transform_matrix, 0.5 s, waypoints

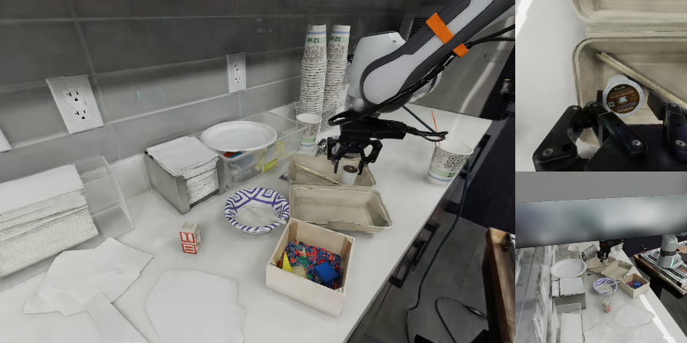R 495 -151 41, -1 0 -100, 91 41 -1, 64. Camera 388 501 432, 45 -71 -54, -84 -54 0
matrix: -0.412 0.911 -0.008 0.495 0.911 0.412 0.003 -0.151 0.005 -0.006 -1.000 0.041; gripper: 0.064

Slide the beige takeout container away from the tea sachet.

matrix: -0.431 0.902 -0.004 0.458 0.902 0.431 0.000 -0.128 0.002 -0.003 -1.000 0.033
